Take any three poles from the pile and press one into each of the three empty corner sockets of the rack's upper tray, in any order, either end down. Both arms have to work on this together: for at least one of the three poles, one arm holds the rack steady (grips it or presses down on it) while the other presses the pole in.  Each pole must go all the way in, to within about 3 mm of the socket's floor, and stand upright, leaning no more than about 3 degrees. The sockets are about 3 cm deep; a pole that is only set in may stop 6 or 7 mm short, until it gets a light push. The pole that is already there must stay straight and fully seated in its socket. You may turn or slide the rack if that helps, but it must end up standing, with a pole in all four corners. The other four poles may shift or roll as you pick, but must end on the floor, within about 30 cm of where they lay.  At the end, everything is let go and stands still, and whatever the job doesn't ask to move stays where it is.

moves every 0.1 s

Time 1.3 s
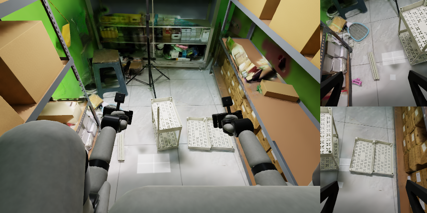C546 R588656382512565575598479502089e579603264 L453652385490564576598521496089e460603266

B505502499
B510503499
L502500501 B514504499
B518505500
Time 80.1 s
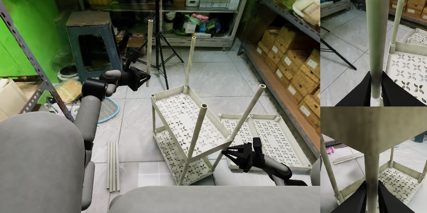C546 R565647329407508536536500593014e599599236 L491598388573535559563501422013e449599272

L513506499
L508509500
L506512500
L508514499499499501490
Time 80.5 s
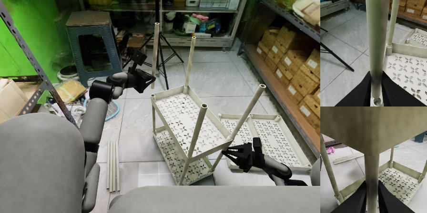C546 R565647329407508536536500593014e599599236 L496600387573535560563501422013e450600271

L505511500
L500509502
L498510502
L498512501
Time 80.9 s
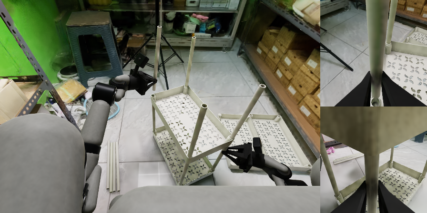C546 R565647329407508536536500593014e599599236 L497603387572535559563501422013e451600271

L499513501
L499512502
L499510501
L498507501
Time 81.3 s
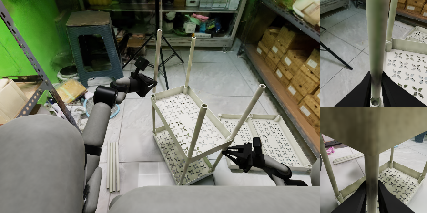C546 R565647329407508536536500593014e599599236 L497606387572535559563501422013e451601270

L498505501
L498504502
L498504502
L498504501
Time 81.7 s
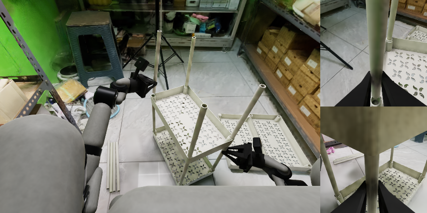C546 R565647329407508536536500593014e599599236 L497606387572535560563501423013e452601270

L499502501
L500502501
hold
hold
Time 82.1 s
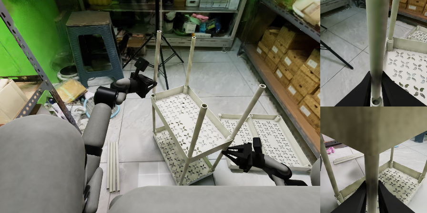C546 R565647329407508536536500593014e599599236 L497607387572535560564501423013e452601270

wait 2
L497504498
L495506496
L493508494
L493508494
L494507497
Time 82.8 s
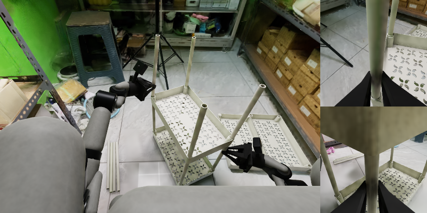C546 R565647329407508536536500593014e599599236 L496610386571536560564501423013e452602268

L498507499
L499508500501500499490
L499510500501500498490
L499512499501500497490
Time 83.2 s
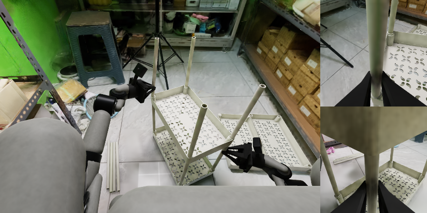C546 R565647329407508536536500593014e599599236 L495612386572534561564502423013e452603267

L499510499502500496490
L498510499502500496490
L498509499502500497490
L498508499
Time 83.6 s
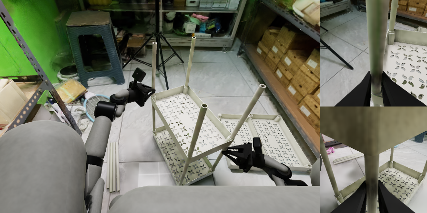C546 R565647329407508536536500593014e599599236 L495616386573529562564502423013e454604265

L498509499
L498510499499500499490
L498513498
L497516497497500499490
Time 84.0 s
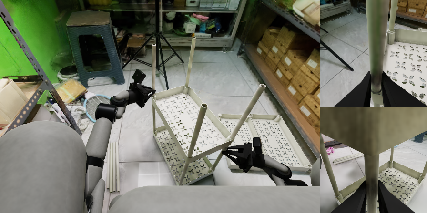C546 R565647329407508536536500593014e599599236 L495617386573527562564503423013e454605265

L497518497496500499490
L496520496496500500490
L496521495496500501490
L495521495496500501490
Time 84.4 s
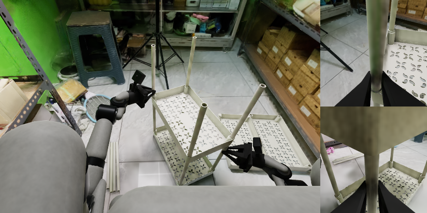C546 R565647329407507536537500593014e599599236 L495617386574526562564502423013e455605265

L495524495495499501490
L495527494495499502490
L495528494494499502490
L495528493494499502490
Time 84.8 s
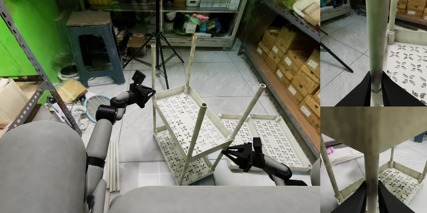C546 R565647329407507537537500593014e599599236 L496617386574525562563503423013e455605265

L495528493494499502490
L495528493494499502490
L495528493493499502490
L495528493493499502490
L495528493493499502490
L495528493493499502490
L495528493493499502490
L496513495497499501490
L498498496500500500490
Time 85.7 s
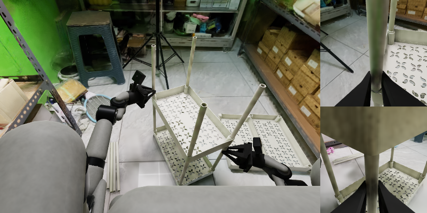C546 R565647329407507537537500593014e599599236 L496617386574525562563503423013e455605265

L499491497501500500490
R500501500500500500536 L499492498501500500524
R500501500500500500536 L499493499501500500524
R509501497500500500530 L493485494500500500520
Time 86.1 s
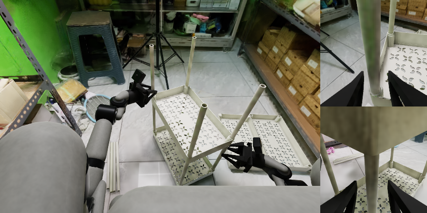C546 R565647328407507536536500593044e599598236 L495614385574525563564504423034e454605264

R516501494500500500510 L488480489
R517500496 L487484490
R514502495 L490490490
R512501495 L492492490
